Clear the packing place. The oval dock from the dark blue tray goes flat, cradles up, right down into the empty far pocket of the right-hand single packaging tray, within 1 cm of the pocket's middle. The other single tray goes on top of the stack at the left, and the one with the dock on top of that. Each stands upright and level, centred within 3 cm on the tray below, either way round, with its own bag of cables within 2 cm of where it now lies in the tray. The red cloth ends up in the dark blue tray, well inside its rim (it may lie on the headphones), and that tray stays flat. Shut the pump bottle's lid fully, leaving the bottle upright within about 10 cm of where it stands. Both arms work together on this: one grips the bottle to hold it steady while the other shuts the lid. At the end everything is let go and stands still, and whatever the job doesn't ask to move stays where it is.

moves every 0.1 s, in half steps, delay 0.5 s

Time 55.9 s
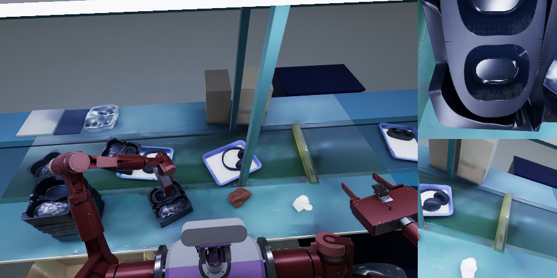C550 R616660339490538592594474521092e686696271 L432779391487599498550505414092e390646346

L499496496
L499498496501500502500
L499498496
L499498496
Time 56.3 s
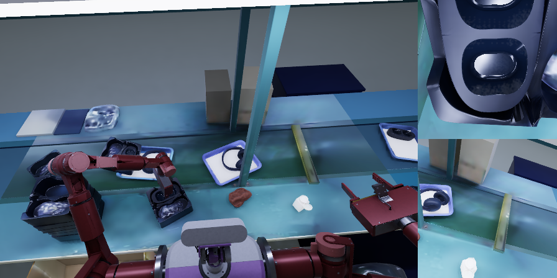C550 R616660339490538592594474521092e686696271 L432779390485599498550506414092e390645346

L499498496501498502500
L499498496
L499498496
hold
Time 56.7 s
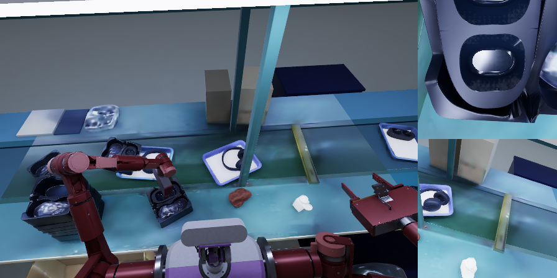C550 R616660339490538592594474521092e686696271 L432778390485599499550507414092e391644345

hold
hold
hold
hold
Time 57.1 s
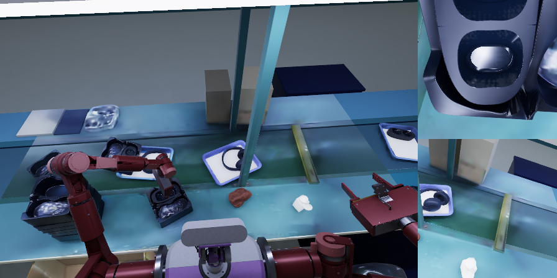C550 R616660339490538592594474521092e686696271 L431778389484599499550507414092e391644345

R498500501e499496498
R491498505497498497500e497488492
R481494513496496493500e493472486
R471492520494494489500e489458480
R461492528491490486500e486444477
R449492536489488485500e480428477
R439494544486486484500e472414480
R428498554485484482500e465400489
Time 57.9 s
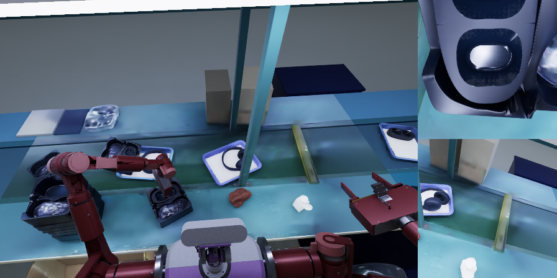C550 R615659340490540591594473522092e685693270 L431778389484599499551507414092e391644345

R414504565485482480500e456388502
R403514573482478479500e449380517
R392526579480474479500e440376535
R379542584478470480500e430376556
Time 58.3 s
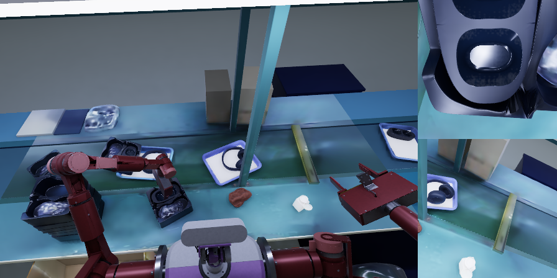C550 R604657347487548587588465533092e681679266 L431778389484599499551507414092e391644345

R367558586478468480500e420378576
R358578585479466482500e411388598
R351596578478464484500e405402617
R344614568477462487500e397420632
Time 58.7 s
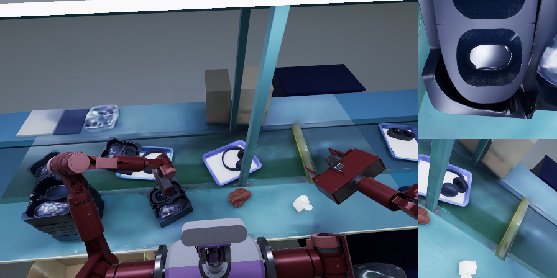C550 R584659362481560578575457551092e671656270 L431778389484599499551507414092e391644345

R339630555476462491500e391440645
R340642538475462496500e389464650
R339650519476460498500e387486653
R343654499477462501500e387508651
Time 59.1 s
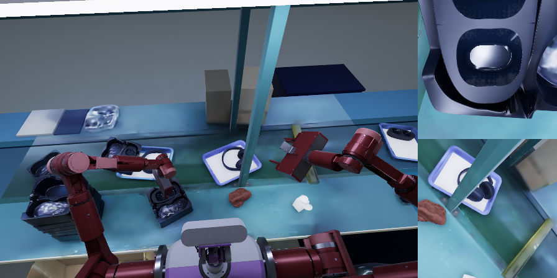C550 R554674379472573562553458574092e653634288 L431778389484599499551507414092e391644345

R349654480477466506500e390528643
R356648462477468508500e393544632
R366638448478470510500e399556619
R379624438480474511500e407564604
